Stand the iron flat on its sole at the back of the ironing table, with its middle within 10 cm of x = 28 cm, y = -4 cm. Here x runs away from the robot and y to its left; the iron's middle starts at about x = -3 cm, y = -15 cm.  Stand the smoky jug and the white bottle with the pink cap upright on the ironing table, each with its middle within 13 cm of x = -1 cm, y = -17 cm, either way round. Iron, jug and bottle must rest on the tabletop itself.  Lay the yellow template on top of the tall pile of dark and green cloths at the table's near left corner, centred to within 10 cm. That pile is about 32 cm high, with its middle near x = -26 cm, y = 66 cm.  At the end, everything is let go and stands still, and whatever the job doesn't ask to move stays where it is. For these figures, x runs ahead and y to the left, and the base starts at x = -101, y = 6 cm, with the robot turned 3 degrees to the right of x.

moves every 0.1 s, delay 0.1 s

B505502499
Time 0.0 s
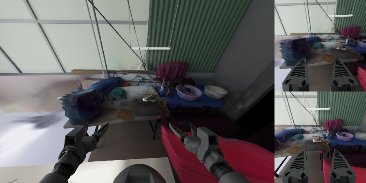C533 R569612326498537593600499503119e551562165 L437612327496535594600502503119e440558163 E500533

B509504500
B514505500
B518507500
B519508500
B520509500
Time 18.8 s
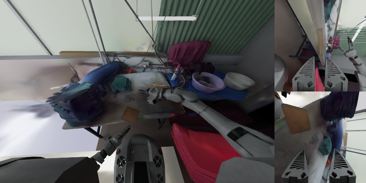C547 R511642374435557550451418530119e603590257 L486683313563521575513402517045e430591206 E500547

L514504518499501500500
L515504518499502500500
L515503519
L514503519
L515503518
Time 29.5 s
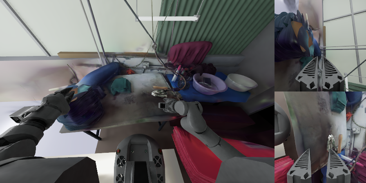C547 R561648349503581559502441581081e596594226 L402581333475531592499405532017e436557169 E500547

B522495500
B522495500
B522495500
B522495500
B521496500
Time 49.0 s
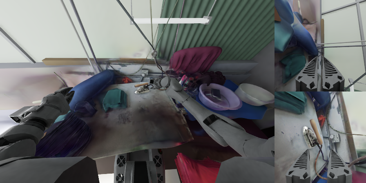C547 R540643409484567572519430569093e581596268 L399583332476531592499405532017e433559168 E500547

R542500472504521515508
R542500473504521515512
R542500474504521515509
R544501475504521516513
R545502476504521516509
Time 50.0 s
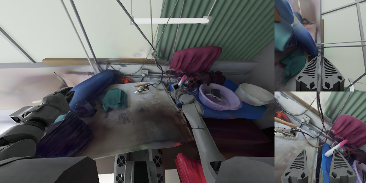C547 R590641388515552584587453514118e562605234 L399583332476531592499405532017e433559168 E500547

R555508483503522516500
R559510484503522516500
R559511487503522516500
R557510489503521515500
R555509490504521515500e494498529
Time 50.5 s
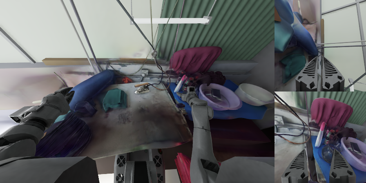C547 R620646379532554578595478476118e550604240 L399583332476531592499405532017e433559168 E500547

R546506492503517513500e500498526
R541505493502514510500
R528502496502510507500
R519501499501507505500
R512500499501505503500
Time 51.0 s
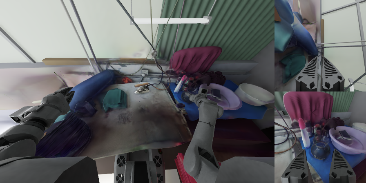C547 R640650374541558571588496452118e549603251 L399583332476531592499405532017e433559168 E500547

R508499500501503501500e505500501
R504499500e505501498
R504499498
R502500499
R502500499
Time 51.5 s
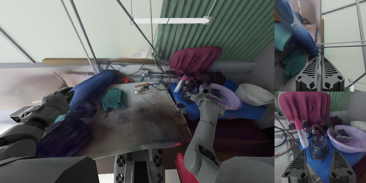C547 R642650374542558570586499450118e550603253 L399583332476531592499405532017e433559168 E500547

R502499499
R502499499
R502499499
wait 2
R503505505502500499500
R505510510503500498500
R509520518505501497500
R511525527508501497500
R512526532507500498500e515497518
R515522534505500498500e521495525
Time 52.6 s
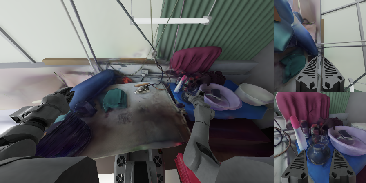C547 R646660382545551574586498449118e552602256 L399583332476531592499405532017e433559168 E500547

R517515532503500498500
R514510530
R511504522501500501494
R509501516501500501494
R505498509501500500488
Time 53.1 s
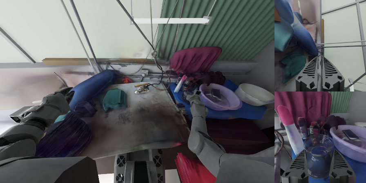C547 R653668393546548575586498449115e560600267 L399583332476531592499405532017e433559168 E500547

R502496505501500500488
R500496502501500501488
R500497502501500501488
R500498502501500501488
R500498501501500500488
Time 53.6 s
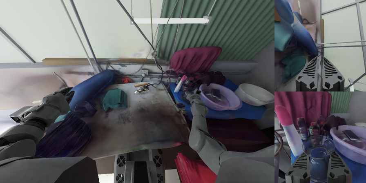C547 R654668395545548575586498449090e561599269 L399583332476531592499405532017e433559168 E500547

R500497501501500500488
R500499500500500500488
R500499500500500500488
R500499500500500500488
R500499500500500500504
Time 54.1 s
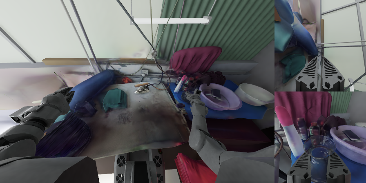C547 R654668395545548575586498449082e561599269 L399583332476531592499405532017e433559168 E500547

hold
R500496500
R500493500
R499486499
R498481497
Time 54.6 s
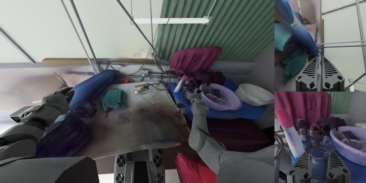C547 R654665396546547575586498449082e561599269 L399583332476531592499405532017e433559168 E500547

R497476494
R497474492
R497479492
R497485492
R497494495
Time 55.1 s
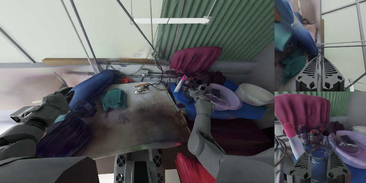C547 R654653393546547575586498449082e559600265 L399583332476531592499405532017e433559168 E500547

R497500497
R497502499
R497502499
R497502499
R497502499
R499501499
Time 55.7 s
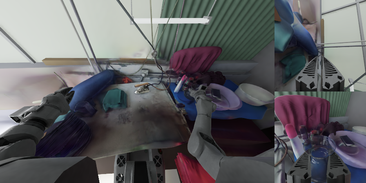C547 R654652393546547575586498449082e558601264 L399583332476531592499405532017e433559168 E500547

hold
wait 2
R493494497500499500500
R486489495500497500500
R472479491500494500500
R461472486500492500500
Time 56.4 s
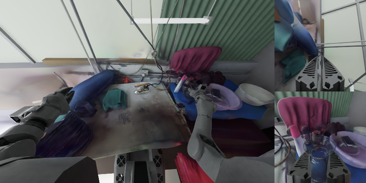C547 R649648392543547577588498452082e557602261 L399583332476531592499405532017e433559168 E500547

R451468482500490500500
R445469479500489500500
R441477478500490500500
R438485478499491500500
R436497478499492500500
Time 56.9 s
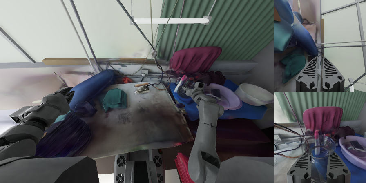C547 R621633385528547584595499469082e551604244 L399583332476531592499405532017e433559168 E500547

R436503479499492500500
R437508479499493500500e488495456
R438507479500494499500e491493456
R439511480500493499500
R438514481500492500500
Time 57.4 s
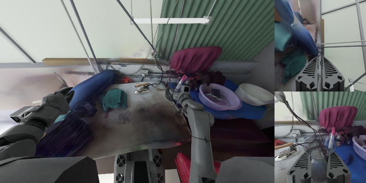C547 R586635377515547587599499483082e543602225 L399583332476531592499405532017e433559168 E500547

R440519483500491500500
R441523485500490499500
R444528486499490499500e508495477
R446530487500490499500e510497483
R459531491500492499500
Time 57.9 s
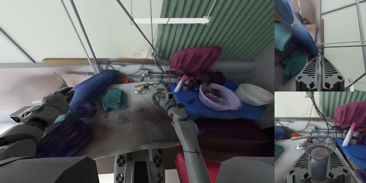C547 R553645370500547588600499501082e541598211 L399583332476531592499405532017e433559168 E500547

R471533493500494499500
R487527497
R498521499
R502513501
R503506503
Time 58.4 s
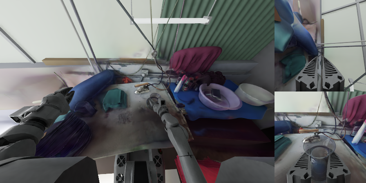C547 R542659368493548587600499508082e543598209 L399583332476531592499405532017e433559168 E500547

R504503503
R504503503
R504501503501501500539
R504499503500501500539
R504498503500501500525
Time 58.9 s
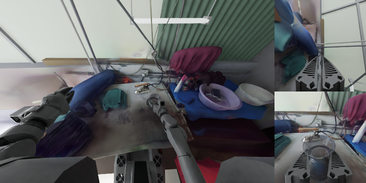C547 R542662368493548588600499508105e543598210 L399583332476531592499405532017e433559168 E500547

R503498503501501500505
R503498502
R503498502
R503498501
R502498501
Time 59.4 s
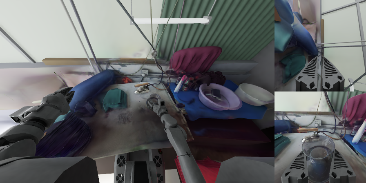C547 R542662368494548588600499508118e543598210 L399583332476531592499405532017e433559168 E500547

hold
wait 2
R501494491
R501489482
R502482468
R502475460
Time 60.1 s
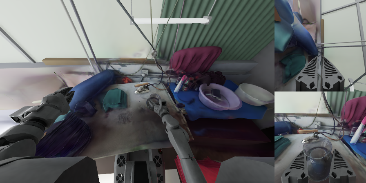C547 R544657365494546589600499507118e543596206 L399583332476531592499405532017e433559168 E500547

R503465463
R504459468
R525467489499504499500
R545480506499508499500
R556491522500510500500
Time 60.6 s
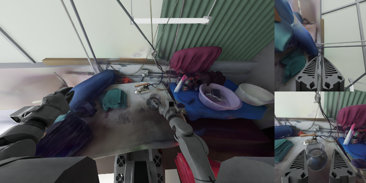C547 R552640354498547588600498503118e544590195 L399583332476531592499405532017e433559168 E500547

R556495532501511501500
R554500538500511501500
R553500541499510501500
R552501544498509501495e510522560
R551501546497509501495e513518565
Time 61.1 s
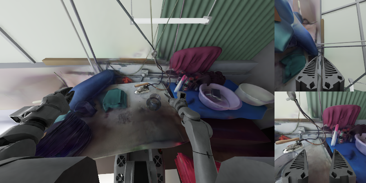C547 R582639370515548586599499484118e543599215 L399583332476531592499405532017e433559168 E500547

R551502548497509501492
R549501550497509501495
R548502550497509501493
R548501550497509501500
R542501543497508501495
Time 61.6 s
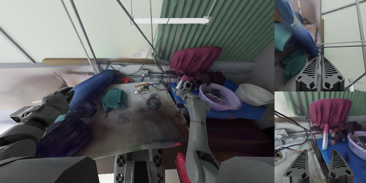C547 R608643391528554579595499468106e549603247 L399583332476531592499405532017e433559168 E500547

R536499537497506501500
R528500527498505500500
R522499520498504500500
R513499512
R509498506
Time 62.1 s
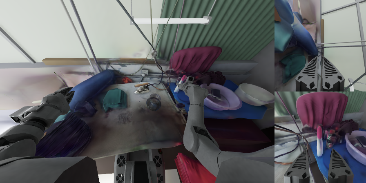C547 R622644406534558574591499459102e554599268 L399583332476531592499405532017e433559168 E500547

R504500501
R502501500
hold
hold
hold
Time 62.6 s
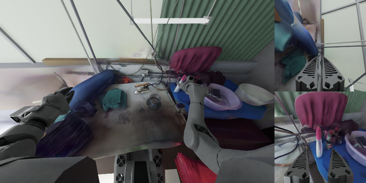C547 R624644407534558574591499459102e555598271 L399583332476531592499405532017e433559168 E500547

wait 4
R503505509503500498500
R506511518507500497500
R510520530510500495500
R514525539512500494500
R515523541508500496500
R515517539503500499500
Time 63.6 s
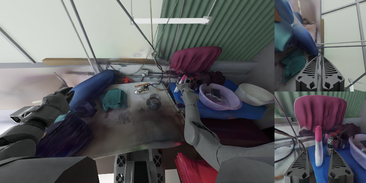C547 R629653419538545581591498458102e557596275 L399583332476531592499405532017e433559168 E500547

R513507531502500500493
R511502522501500500493
R506500511501500500486
R503497505501500500486
R501498501500500500486
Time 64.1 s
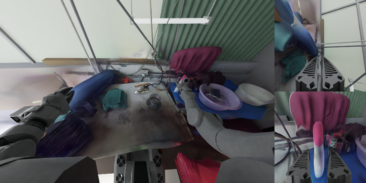C547 R634657430538543582591499459085e563587290 L399583332476531592499405532017e433559168 E500547

R500499500500501500486
R500500499500501500486
R500500499500500500486
R501500499500500500486
R501501499500500500486
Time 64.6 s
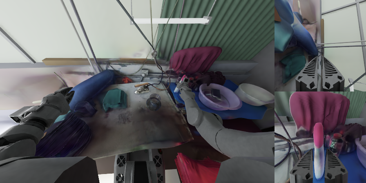C547 R634657430538542582591499458055e563586290 L399583332476531592499405532017e433559168 E500547

R500502499499500500486
R500501499500500500486
R500500499500500500486
R500500500500500500486
R500500500500500500486
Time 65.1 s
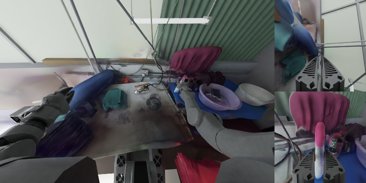C547 R634657430538543582591498458039e563587290 L399583332476531592499405532017e433559168 E500547

R500500500500500500493
R500500500500500500493
R500497500500500500493
R500493500
R499485499
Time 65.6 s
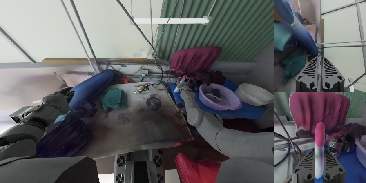C547 R634657430538543582591498458039e563587289 L399583332476531592499405532017e433559168 E500547

R498479498
R497474496
R495471494
R494476495
R494482495
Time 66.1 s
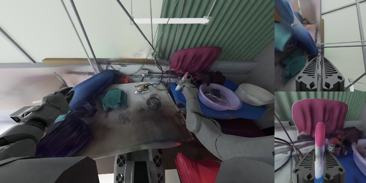C547 R634645428539543582591498458039e561591284 L399583332476531592499405532017e433559168 E500547

R496490497
R497496499
R497499501
R497499501
R497499501
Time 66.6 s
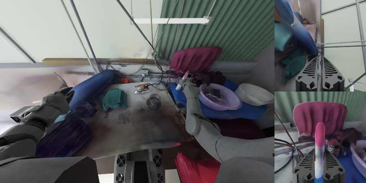C547 R633642427539543582591498458039e560592282 L399583332476531592499405532017e433559168 E500547

R499498501
R500498501
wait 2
R495496494500498500490
R490494487500496500490
R479492473499492500490
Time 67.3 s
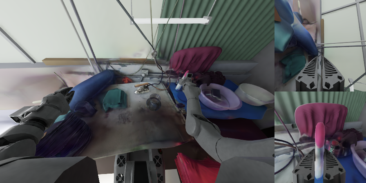C547 R631640426537542583592499460039e560594279 L399583332476531592499405532017e433559168 E500547

R471491462499490500490
R464492452499488500490
R459496447499487500490
R456503446499488500490
R455508446498489500490
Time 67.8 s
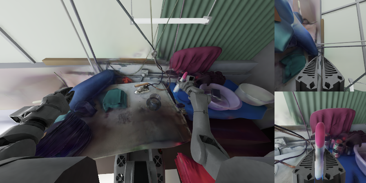C547 R614633408520541589598499478039e559603256 L399583332476531592499405532017e433559168 E500547

R453514447498490500490
R453516449499491500490
R454517451499491500490
R456516453499492500490
R467520463499494500490
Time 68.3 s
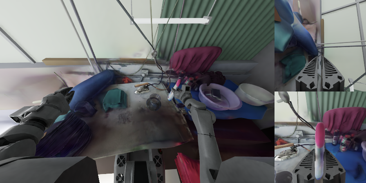C547 R590638385505542591600498495039e556604229 L399583332476531592499405532017e433559168 E500547

R477525472499495500490
R490525485
R497524493
R501516498
R501510499
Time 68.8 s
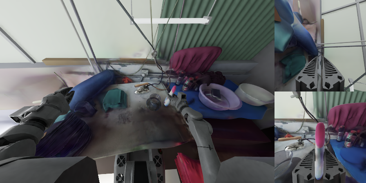C547 R581648376500543590600499501038e554602218 L399583332476531592499405532017e433559168 E500547

R501507499
R500507499
R500504500500500500540
R501502500500500500540
R501502499500501499528
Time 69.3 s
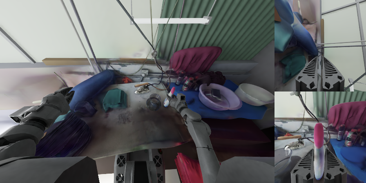C547 R581650376500542591600499501061e554602218 L399583332476531592499405532017e433559168 E500547

R501502499499500499506
R501503499
R502503499
R503501500
hold
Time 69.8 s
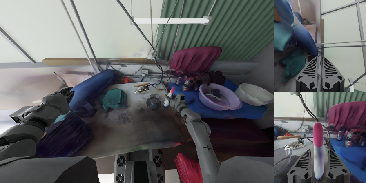C547 R581651376500543590600498501077e554602218 L399583332476531592499405532017e433559168 E500547

hold
hold
hold
R500496492
R500492484
R500485469
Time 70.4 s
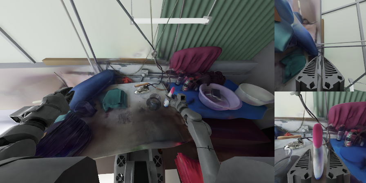C547 R581649375500543590600498501077e553601216 L399583332476531592499405532017e433559168 E500547

R499480458
R498476455
R499474457
R499477465
R498482471
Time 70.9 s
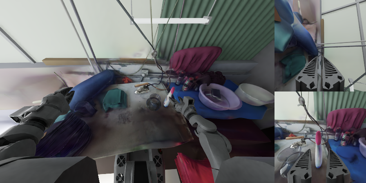C547 R582637357500543590600497501077e552595200 L399583332476531592499405532017e433559168 E500547

R498488480
R498493486
R498497493
R498499496
R499500498
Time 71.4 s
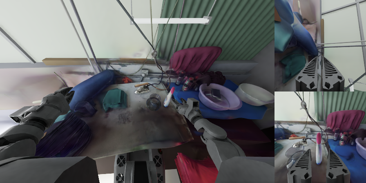C547 R582632350500543590600497501077e551591193 L399583332476531592499405532017e433559168 E500547

R499500499
R498500499
R498500499
hold
hold
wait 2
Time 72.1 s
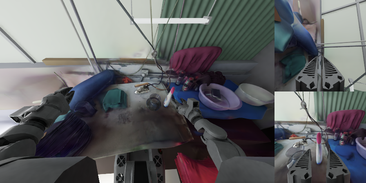C547 R581632350500543590600498501077e551591193 L399583332476531592499405532017e433559168 E500547

hold
hold
hold
hold
hold
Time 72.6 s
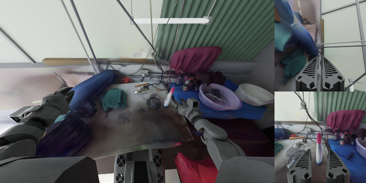C547 R581632350500543590600498501077e551590193 L399583332476531592499405532017e433559168 E500547

hold
hold
hold
hold
hold
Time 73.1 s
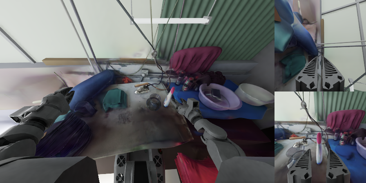C547 R581632350500543590600498501077e551590193 L399583332476531592499405532017e433559168 E500547

done
